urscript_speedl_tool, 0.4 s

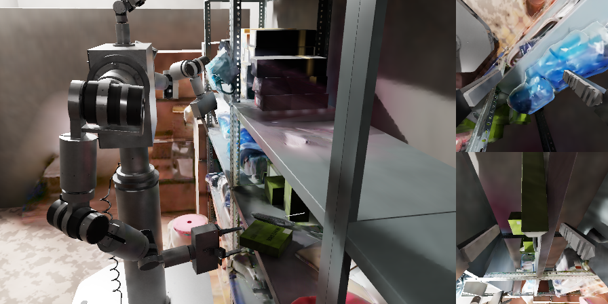R 30 677 1017, 91 0 41, 0 100 0, 77. L -80 492 1724, 30 95 6, 50 -21 84, 78. Camera 702, 0 34 94, 100 0 0

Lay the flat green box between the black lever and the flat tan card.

speedl(in_tool([-0.001, -0.007, -0.068, 0.00, 0.00, 0.00]), a=5) # right
rq_move(1) # right
speedl(in_tool([0.000, 0.000, 0.000, 0.00, 0.00, 0.00]), a=5) # left
rq_move(1) # left
